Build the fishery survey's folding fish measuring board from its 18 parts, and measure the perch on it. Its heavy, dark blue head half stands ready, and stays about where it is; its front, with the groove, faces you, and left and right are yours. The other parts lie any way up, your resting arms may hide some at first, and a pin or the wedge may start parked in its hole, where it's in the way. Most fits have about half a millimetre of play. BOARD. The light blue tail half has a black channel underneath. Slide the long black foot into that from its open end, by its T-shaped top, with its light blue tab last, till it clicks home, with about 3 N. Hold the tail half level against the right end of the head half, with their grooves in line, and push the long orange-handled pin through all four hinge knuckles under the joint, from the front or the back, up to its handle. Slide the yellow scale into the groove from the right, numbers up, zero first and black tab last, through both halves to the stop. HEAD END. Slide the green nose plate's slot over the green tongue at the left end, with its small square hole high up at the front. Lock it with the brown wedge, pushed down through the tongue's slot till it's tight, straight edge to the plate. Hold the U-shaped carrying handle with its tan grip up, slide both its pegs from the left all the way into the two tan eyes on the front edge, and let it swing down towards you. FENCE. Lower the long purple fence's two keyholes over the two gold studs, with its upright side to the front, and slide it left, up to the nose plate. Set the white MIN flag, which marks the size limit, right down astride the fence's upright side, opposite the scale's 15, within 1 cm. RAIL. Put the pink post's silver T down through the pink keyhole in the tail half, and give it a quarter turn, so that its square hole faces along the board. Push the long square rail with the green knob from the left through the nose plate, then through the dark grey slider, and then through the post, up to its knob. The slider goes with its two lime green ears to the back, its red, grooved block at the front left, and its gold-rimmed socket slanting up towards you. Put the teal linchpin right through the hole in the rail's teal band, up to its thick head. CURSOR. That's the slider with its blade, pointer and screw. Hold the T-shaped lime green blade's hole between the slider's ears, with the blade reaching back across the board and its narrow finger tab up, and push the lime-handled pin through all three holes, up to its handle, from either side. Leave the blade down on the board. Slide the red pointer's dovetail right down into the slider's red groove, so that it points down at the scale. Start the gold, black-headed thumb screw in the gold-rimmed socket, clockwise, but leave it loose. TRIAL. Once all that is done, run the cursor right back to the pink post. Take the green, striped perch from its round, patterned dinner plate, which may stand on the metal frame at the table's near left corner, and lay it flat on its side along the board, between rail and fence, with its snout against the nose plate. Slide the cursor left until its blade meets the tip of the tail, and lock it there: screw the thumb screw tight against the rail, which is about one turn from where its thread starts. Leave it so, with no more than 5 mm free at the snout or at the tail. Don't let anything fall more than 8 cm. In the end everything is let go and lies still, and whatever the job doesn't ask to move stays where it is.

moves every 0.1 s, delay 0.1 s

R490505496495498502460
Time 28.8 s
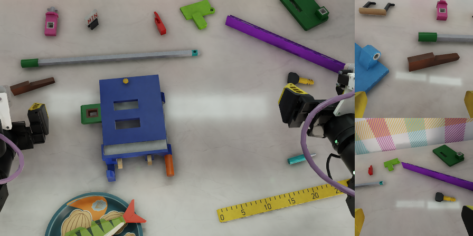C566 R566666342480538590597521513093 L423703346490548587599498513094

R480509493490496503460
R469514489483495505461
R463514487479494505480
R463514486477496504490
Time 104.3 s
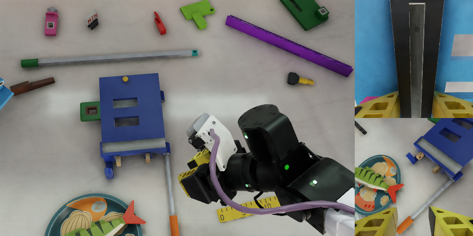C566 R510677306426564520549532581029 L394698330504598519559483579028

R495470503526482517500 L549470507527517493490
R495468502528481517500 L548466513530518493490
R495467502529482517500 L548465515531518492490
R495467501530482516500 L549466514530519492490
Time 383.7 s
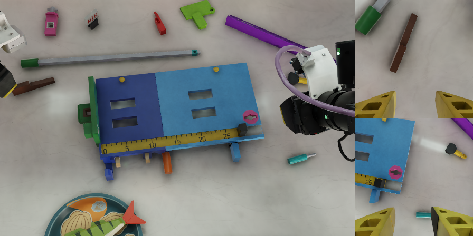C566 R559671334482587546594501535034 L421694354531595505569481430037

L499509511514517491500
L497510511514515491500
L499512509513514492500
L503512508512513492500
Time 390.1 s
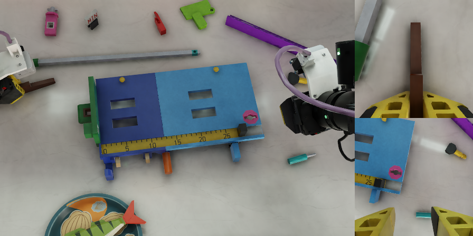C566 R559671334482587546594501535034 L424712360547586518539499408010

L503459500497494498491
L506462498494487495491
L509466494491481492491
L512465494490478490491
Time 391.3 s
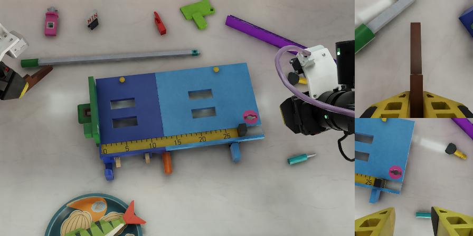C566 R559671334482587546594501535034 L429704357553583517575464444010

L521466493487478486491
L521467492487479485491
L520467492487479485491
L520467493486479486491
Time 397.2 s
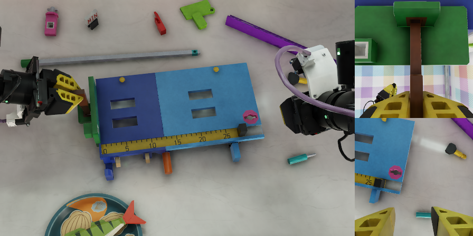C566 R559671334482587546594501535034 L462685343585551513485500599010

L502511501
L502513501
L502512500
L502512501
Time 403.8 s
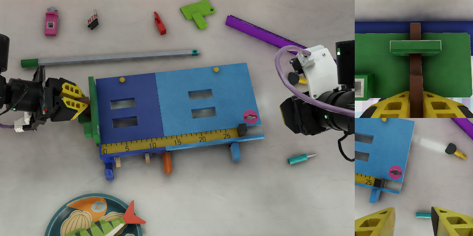C566 R559671334482587546594501535034 L463693344586549512486500599010

L497510497497498504491
L500506498497499504491
L502502498497499505491
L502502498497499505514
L500503499497498505513
L500502499497498504510
L504491498
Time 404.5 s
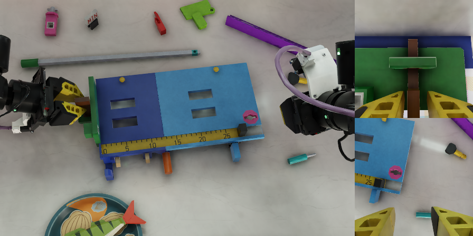C566 R559671334482587546594501535034 L461698344582556513484500599021

L507483499500501495500
L508481499500501494500
L502477499500501494500
L496473499501500494500
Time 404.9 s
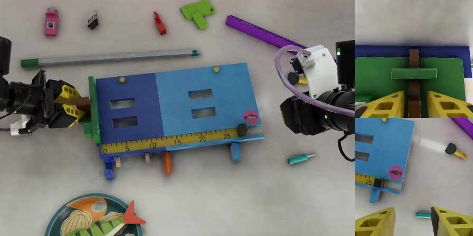C566 R559671334482587546594501535034 L461699344581558513484502599021

L487467499502500495500
L481460500504501496500
L475454501505501496500
L474452499506501496500
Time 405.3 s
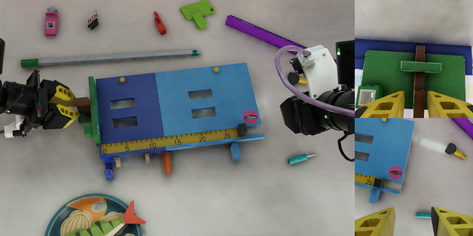C566 R559671334482587546594501535034 L457696342581558510483506598021

L484459496506502496500
L493467495505502496500
L500473497505502496500
L501475500506502496500
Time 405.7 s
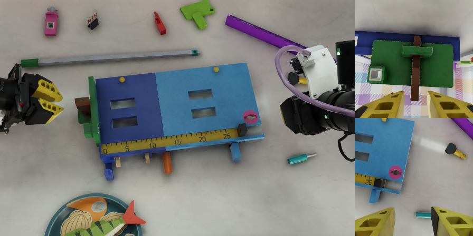C566 R559671334482587546594501535034 L452691342581557510483507598021

L500475502507501496500
L500475503507501496500
L500478504506500497500
L499485503504500498500
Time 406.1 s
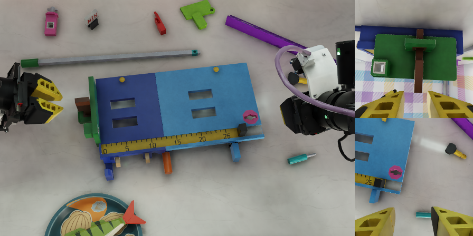C566 R559671334482587546594501535034 L452688341582556510485504599021

L499494501
hold
L499502500
L500502500
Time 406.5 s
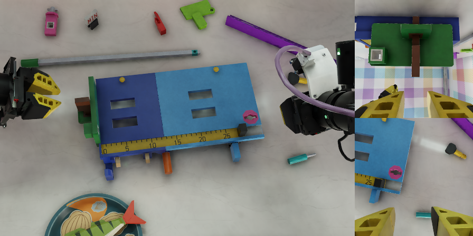C566 R559671334482587546594501535034 L452685342583554512485502599021

L500503500
L500502501
L500502500
L500502500
L500502500
L500502500
L500502500
L493503506507502503540
L487505511513505506540
L481507516519507509540
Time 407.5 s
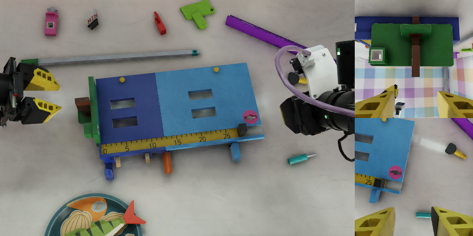C566 R559671334482587546594501535034 L452684342583554513485499599050

L477510520522508513532
L476515520522509515522
L476519520522510517507
L475521522522511518500
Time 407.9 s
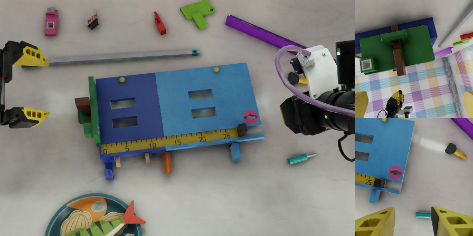C566 R559671334482587546594501535034 L446683347579558519493478597092

L474522523523511519500
L473522525523511519500
L472521526524511520500
L472520528524511520500
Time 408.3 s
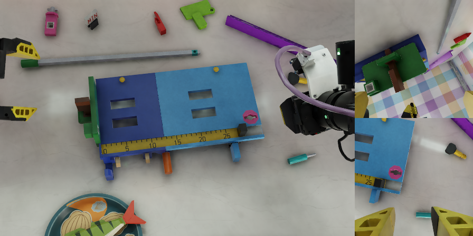C566 R559671334482587546594501535034 L440686350573564523506460591092

L471520528524511521500
L471520529523512522500
L470520530523512522500
L469519531523512523500
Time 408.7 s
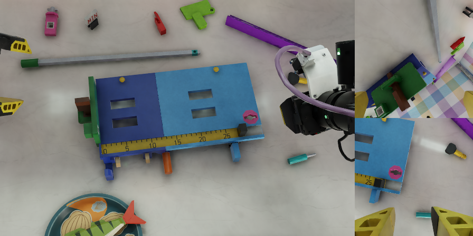C566 R559671334482587546594501535034 L433689356565570529523445580092

L469519530523512523500
L468519531522511524500
L468518532522511525500
L467518533522512525500
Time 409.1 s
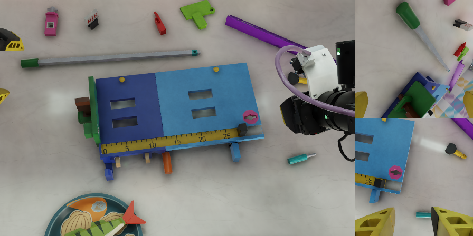C566 R559671334482587546594501535034 L426692361556574536541437566092

L467517534522512526500
L465516535521512526500
L465516535521511527500
L465515535520511528500
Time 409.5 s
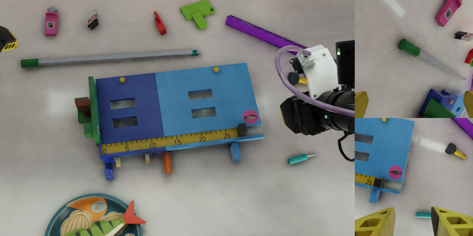C566 R559671334482587546594501535034 L419695366547578542560437549092

L464514535520511528500
L464514536519511529500
L463513536519511529500
L462513537518510530500
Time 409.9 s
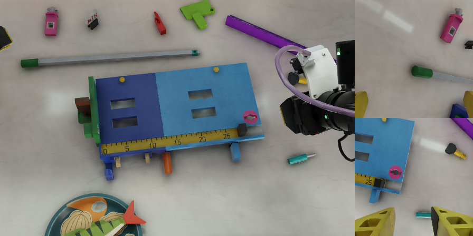C566 R559671334482587546594501535034 L412697372536580549577446533092

L462511537518510530500
L462511537517510531500
L462510537516509531500
L468507531513506525500
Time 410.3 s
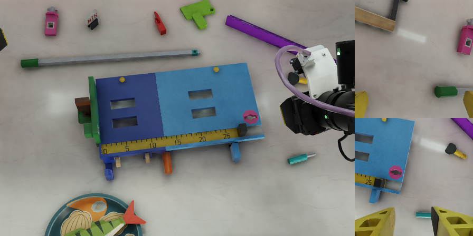C566 R559671334482587546594501535034 L404701378524580554591462517092

L470506530512505523500
L471505528512505521500
L472505528511504521500
L474505525510503518500
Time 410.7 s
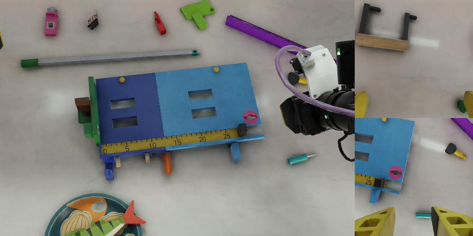C566 R559671334482587546594501535034 L399702382515580558597476507092

L476504524509502517500
L477503523509501516500
L478503523509501515500
L478503522508501515500
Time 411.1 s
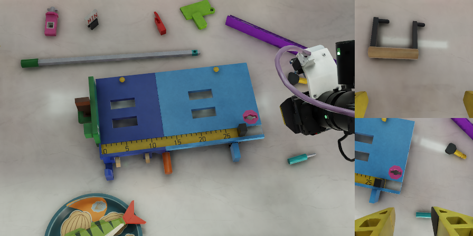C566 R559671334482587546594501535034 L396703384510579561599486502092

L478504522508500514500
L480503520507499512500
L482502518507499510500
L484501517507498508500
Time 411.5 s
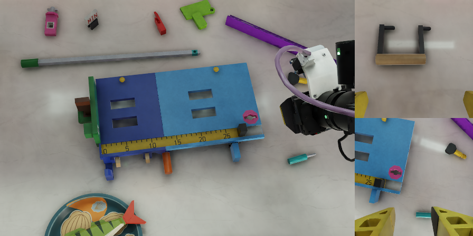C566 R559671334482587546594501535034 L394704386506578562600493499092

L485501516506498508500
L486502516506498507500
L487502515506497507500
L489501513505498505500
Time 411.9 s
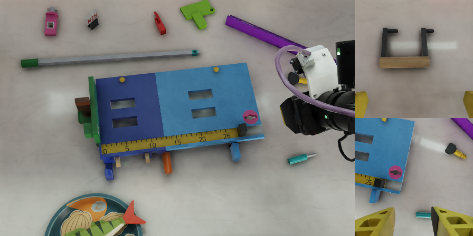C566 R559671334482587546594501535034 L393704387504578563600496499092

L492498510505498504500
L495496508504499503500
L497495506503500501500
L499497503
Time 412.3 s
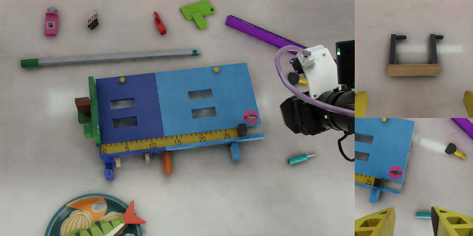C566 R559671334482587546594501535034 L390704390500576565600499500092

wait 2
L501502499
L501502499
L501502499
L501501498
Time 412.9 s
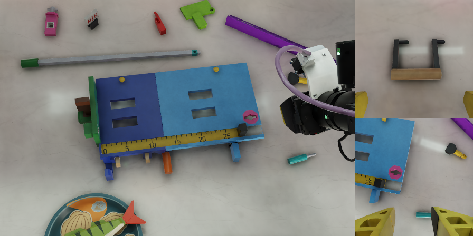C566 R559671334482587546594501535034 L390704391500575566600500501092

L501501499
L501501499
L501501499
L501501498
L502501498
L504506503
L506511508
L506515512
L507517512
L506511509
